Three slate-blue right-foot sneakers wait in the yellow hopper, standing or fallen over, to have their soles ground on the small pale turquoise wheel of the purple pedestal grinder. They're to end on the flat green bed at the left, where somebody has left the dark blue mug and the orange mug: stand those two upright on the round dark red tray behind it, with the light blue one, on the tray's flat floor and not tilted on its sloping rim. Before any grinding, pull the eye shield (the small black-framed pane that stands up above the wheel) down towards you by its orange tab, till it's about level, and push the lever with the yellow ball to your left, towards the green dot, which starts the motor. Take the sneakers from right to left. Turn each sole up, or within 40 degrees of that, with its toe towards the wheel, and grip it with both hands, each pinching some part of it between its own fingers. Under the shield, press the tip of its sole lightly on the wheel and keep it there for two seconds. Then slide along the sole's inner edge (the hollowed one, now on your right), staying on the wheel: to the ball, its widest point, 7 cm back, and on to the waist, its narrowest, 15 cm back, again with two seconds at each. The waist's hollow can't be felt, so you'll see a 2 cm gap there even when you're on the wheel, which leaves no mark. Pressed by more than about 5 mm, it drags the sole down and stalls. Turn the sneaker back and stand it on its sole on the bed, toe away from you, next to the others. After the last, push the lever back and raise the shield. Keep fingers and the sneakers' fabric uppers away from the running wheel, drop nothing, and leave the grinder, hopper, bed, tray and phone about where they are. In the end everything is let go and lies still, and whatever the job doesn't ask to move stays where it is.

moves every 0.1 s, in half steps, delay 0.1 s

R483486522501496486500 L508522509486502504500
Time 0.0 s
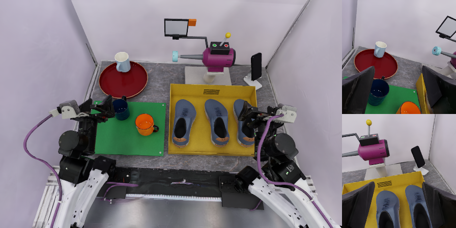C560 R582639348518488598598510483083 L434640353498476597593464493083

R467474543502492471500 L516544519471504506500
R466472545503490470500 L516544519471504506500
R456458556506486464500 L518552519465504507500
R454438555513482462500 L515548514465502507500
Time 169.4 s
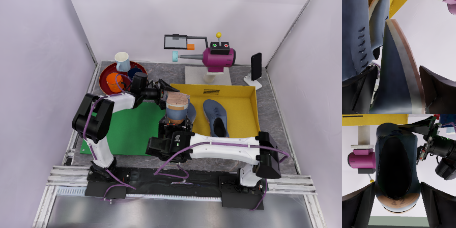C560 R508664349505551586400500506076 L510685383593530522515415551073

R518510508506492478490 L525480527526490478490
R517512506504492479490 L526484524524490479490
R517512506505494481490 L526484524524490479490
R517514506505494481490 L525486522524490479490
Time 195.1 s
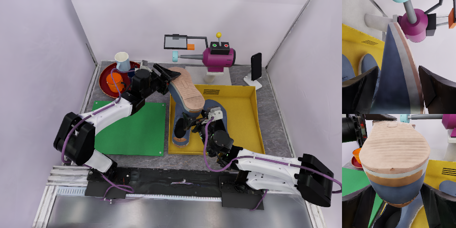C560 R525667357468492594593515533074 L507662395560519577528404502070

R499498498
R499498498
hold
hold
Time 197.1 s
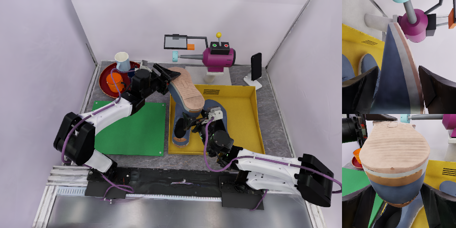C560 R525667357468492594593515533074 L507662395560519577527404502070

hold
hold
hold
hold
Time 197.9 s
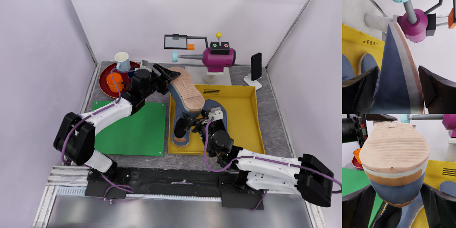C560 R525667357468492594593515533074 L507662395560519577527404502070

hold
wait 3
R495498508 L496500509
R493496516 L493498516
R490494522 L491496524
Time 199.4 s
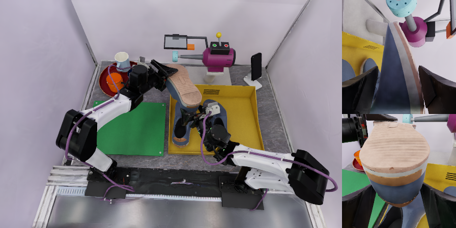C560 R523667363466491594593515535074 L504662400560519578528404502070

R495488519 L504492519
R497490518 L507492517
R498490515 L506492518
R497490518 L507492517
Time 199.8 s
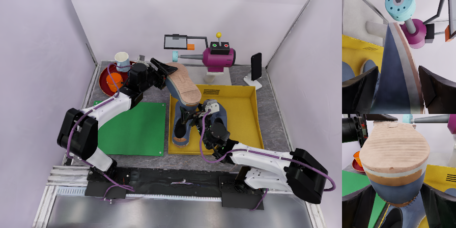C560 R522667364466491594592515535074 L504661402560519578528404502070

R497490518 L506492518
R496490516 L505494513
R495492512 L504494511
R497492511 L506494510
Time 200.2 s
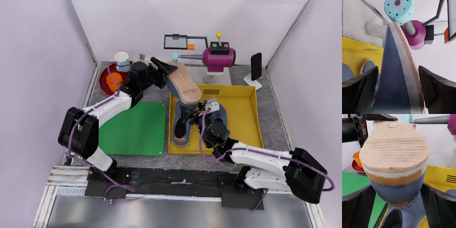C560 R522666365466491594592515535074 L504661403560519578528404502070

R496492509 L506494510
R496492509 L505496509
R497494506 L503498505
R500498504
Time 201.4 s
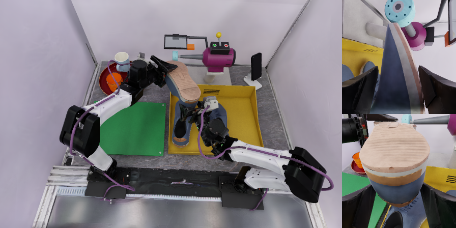C560 R522665367467492594593516534075 L504661405560520577528404503070

R504498502 L502496499
R503498501 L502494499
L502494499
L502496499
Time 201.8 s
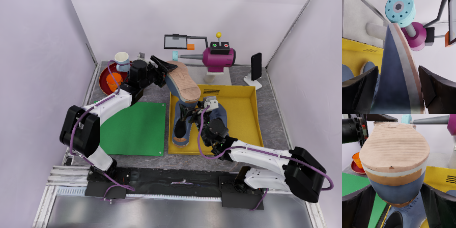C560 R522665367467492594593516534075 L504661405560520577528404503070

L502496499
L502496499
hold
hold
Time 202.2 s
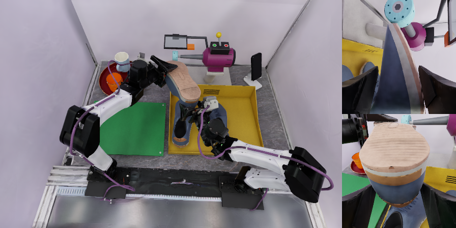C560 R522665367467492594593515533075 L504661405560520578528404503070

hold
hold
hold
hold
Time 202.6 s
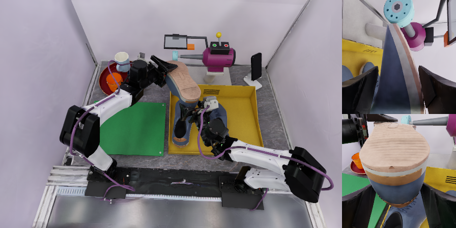C560 R522665367468492594593515533075 L504661405560519578527404503070

hold
hold
hold
hold
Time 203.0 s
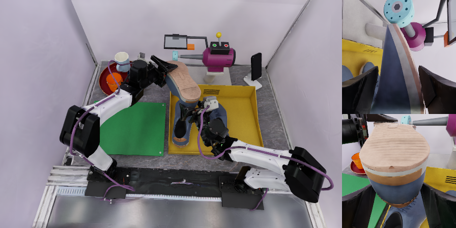C560 R522665367468492594593515533075 L504661405560519578528404503070

hold
hold
hold
hold
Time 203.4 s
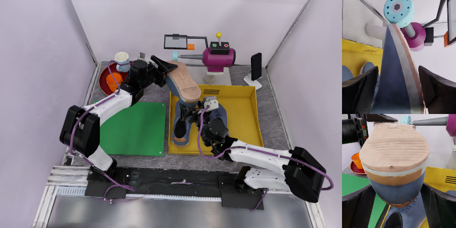C560 R522665367468492594593515533075 L504661405560519578528404503070

hold
hold
hold
hold
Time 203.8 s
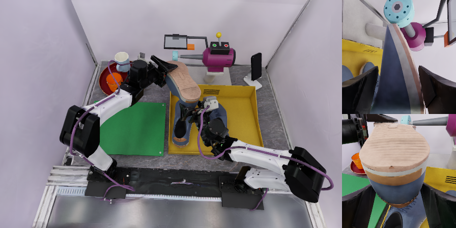C560 R522665367468492594593515533075 L504661405560519578528404503070

hold
hold
hold
hold
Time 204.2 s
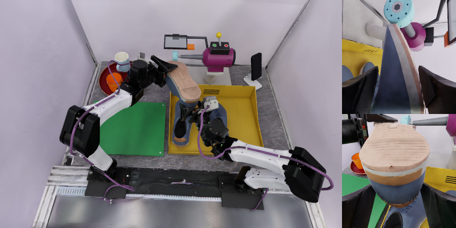C560 R522665367468492594593515533075 L504661405560519578528404503070

hold
hold
hold
hold
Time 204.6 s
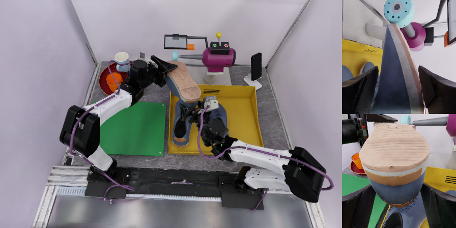C560 R522665367468492594593515533075 L504661405560519578528404502070

hold
hold
hold
hold
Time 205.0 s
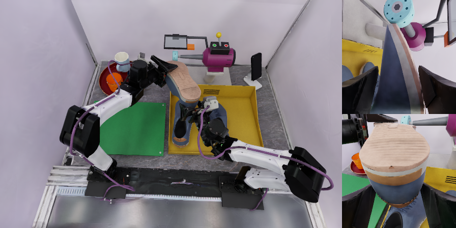C560 R522665367468492594593515533075 L504661405560519578528404503070

R498502501 L497498499
R497502502 L496498500
R497502502 L496500500
R496502500 L496498500
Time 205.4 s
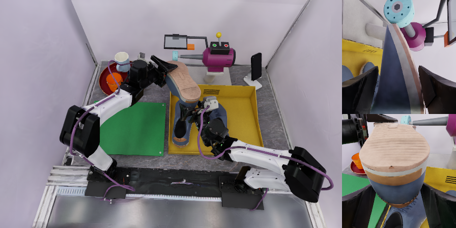C560 R522665367468492594593515533075 L504661405560519578528404502070

hold
hold
hold
hold
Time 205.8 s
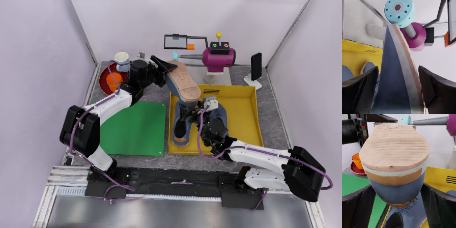C560 R522665367468492594593516533075 L504661405560520578528404503070

hold
hold
hold
hold
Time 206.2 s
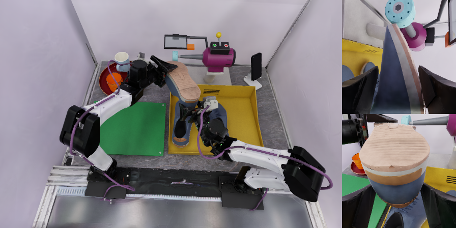C560 R522665367468492594593516533075 L504661405560520578528404503070

hold
hold
hold
hold
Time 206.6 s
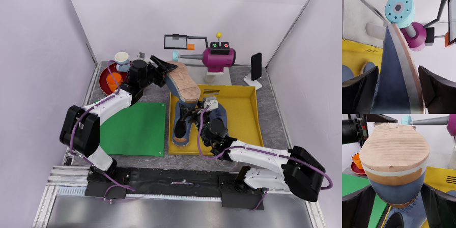C560 R522665367468492594593516533075 L504661405560520577528404503070

hold
hold
hold
hold
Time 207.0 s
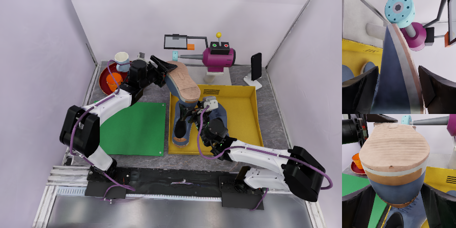C560 R522665367468492594593516533075 L504661405560520577528404503070

hold
hold
hold
hold
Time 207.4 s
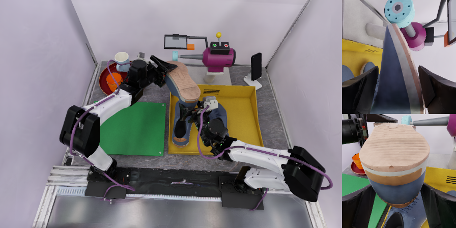C560 R522665367468492594593515533075 L504661405560519577528404502070

hold
hold
hold
hold
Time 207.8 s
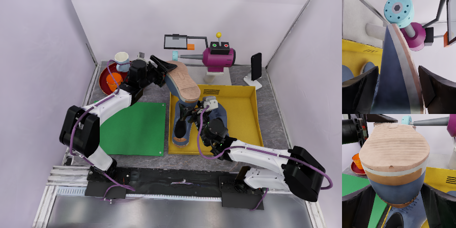C560 R521665367468492594593515533075 L504661405560519577528404502070

hold
hold
hold
hold
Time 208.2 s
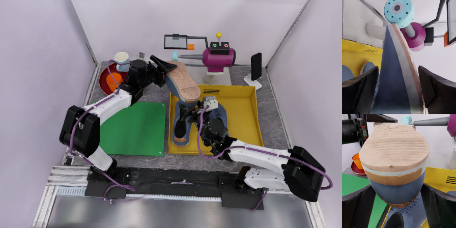C560 R521665367468492594593515533075 L504661405560519577528404502070

hold
hold
hold
hold
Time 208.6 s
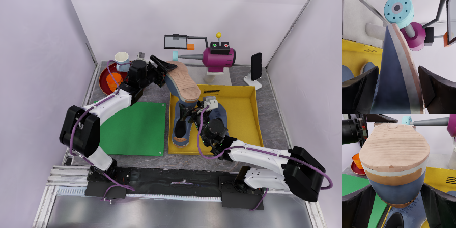C560 R521665367468492594593515533075 L504661405560519577528404502070

hold
hold
hold
hold
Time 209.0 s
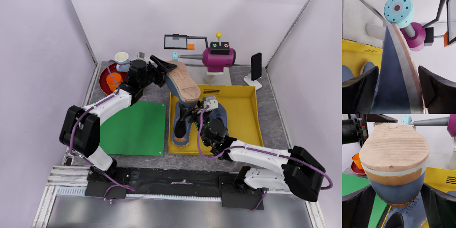C560 R521665367468492594593515533075 L504661405560519577528404502070

hold
hold
R494502501 L494502501
R488502503 L487502501
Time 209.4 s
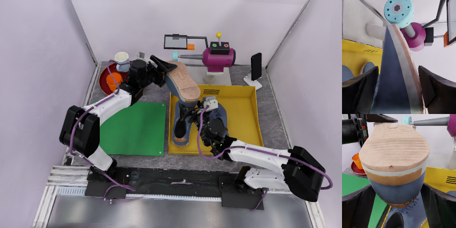C560 R521665367468492594593515533075 L504661405560519577528404502070

R481502504 L480502502
R479502503 L478500502
R479502503 L477500500
R480500502 L478498499
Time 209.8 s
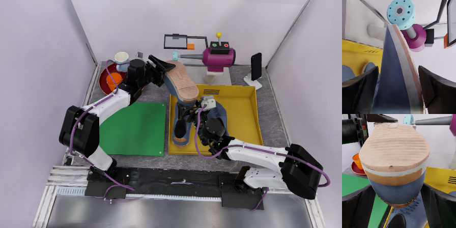C560 R519665368468492594593516533075 L502661406560520578528404503069

R481500504 L478498499
R483500503 L479498501
R484500505 L482498501
R484500505 L484498500
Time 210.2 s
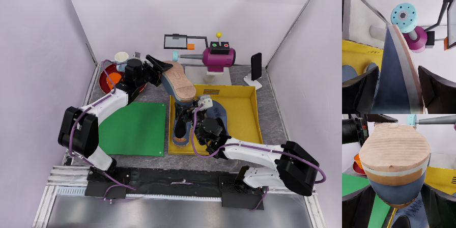C560 R516665368467493594593516533075 L499662406559521578528404505069

R490500503 L488496500
R495500503 L492494498
L498492497504504500490
L498492497504504500490
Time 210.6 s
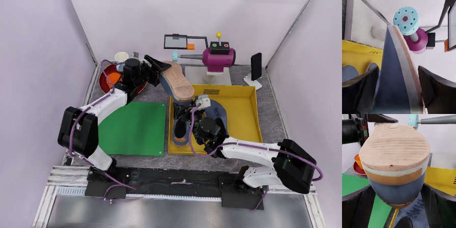C560 R515665368467493594593516533075 L497662407559521578528404505069

L498492497
L500492496
L500494496
L500494496
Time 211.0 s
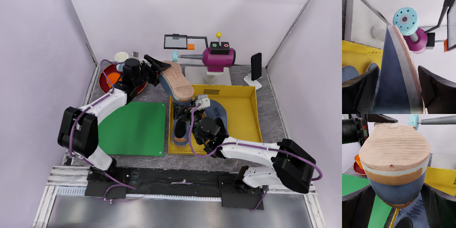C560 R515665369467492594593516533075 L497662407559521578528404504069

L501496495
L502498496
L502500496
L503504498
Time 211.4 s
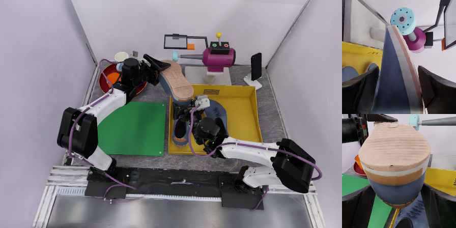C560 R514665368467492594593515534075 L496661407560519578528404502068

L503506498
L503508498
L503508498
L502508499
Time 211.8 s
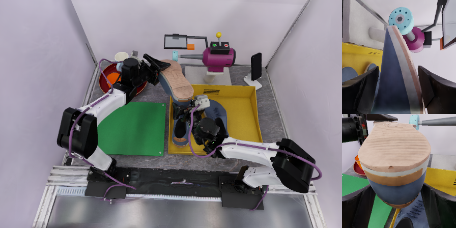C560 R514665368467492594593515534075 L496660407560518578528404501068

L502508499
L502508499
L502508499
L502508499
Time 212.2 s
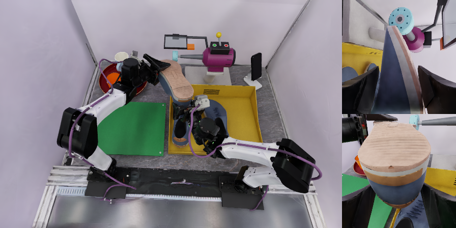C560 R514665368467492594593515534075 L496660407560518578528404501068

L502508499
R497502502 L498506501
R493502504 L495506503
R488502507 L490508506
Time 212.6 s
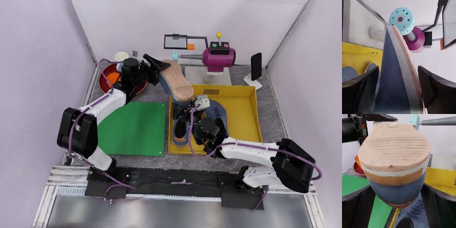C560 R514665368467492594593515534075 L496660407560519578528404502068

R486502508 L488508507
R486502511 L487508510
R486500511 L487508510
R487500513 L488510512
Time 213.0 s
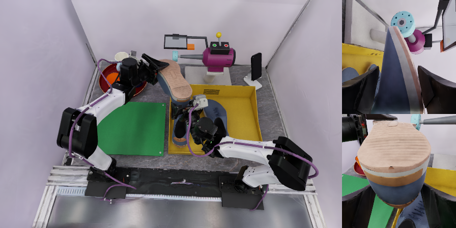C560 R513666369467492594593516534075 L494660408559519578528404502067

R488500514 L491512512
R488502514 L492514514
R489504516 L494516513
R490506518 L496520516
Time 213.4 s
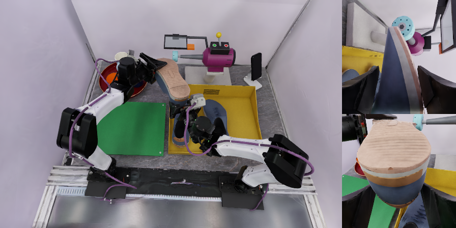C560 R510666370467492594593516534075 L492660409559518579528404501067

R492506518 L497524518
R496504516 L499522514496504500490
R498502513 L502518511496504500490
R501498509 L502516508
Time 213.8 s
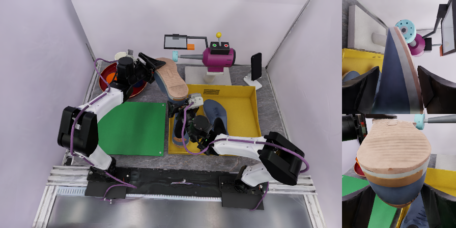C560 R509667372467492594593516534075 L491661410559518579527404501067

R501498509 L504516507
R501498509 L504516507
R501498509 L504516507
R501498509 L504516507496504500490
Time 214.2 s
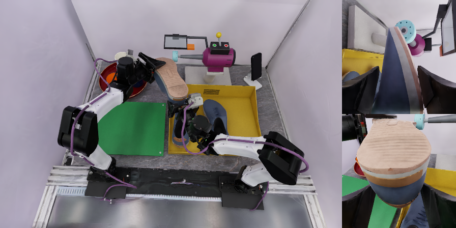C560 R509668372467492594593516534075 L491661411559517579527404501067

R501496506 L503512505
R500494504 L503508501
R501490502
R500490500
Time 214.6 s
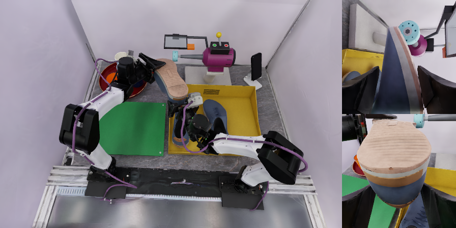C560 R509669373467493594593515533075 L491663411560519578527404502067

R500492500
R500492500 L503500498
R502492499 L503500498
R502494499 L503500498
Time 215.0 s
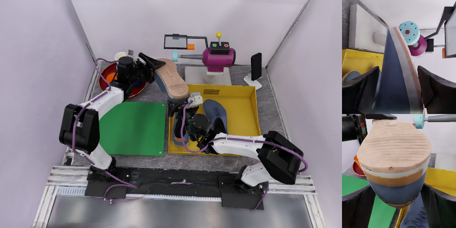C560 R509668373467493594593515533075 L491663412560519578527404503067

R501494497 L503500498
R501494497 L503502498
R501496497 L503502498
R501496497 L503500498
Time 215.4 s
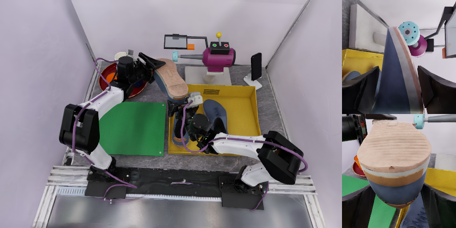C560 R509668373467493594593515533075 L491663412560519578527404503067

R501496497 L503500498
R502496499 L503500498
R502496499 L503500498
R499496498 L503502498
